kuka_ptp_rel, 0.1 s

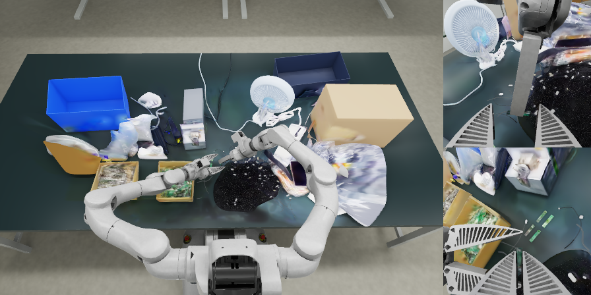R joints 7 -36 -86 -72 102 -58 11, 571 24 131, 8 63 -78, 53 -68 -50, 7. L joints -11 65 120 -112 -53 -3 2, 569 37 126, 54 -67 -50, -84 -48 -26, 68. Camera -126 37 1401, 52 -1 -85, -1 -100 1

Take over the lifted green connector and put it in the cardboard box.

R: GRIP(3.8)
L: PTP_REL {A1 0.21, A2 0.13, A3 0.04, A4 0.06, A5 0.43, A6 -0.31, A7 -0.32}
L: GRIP(63.1)
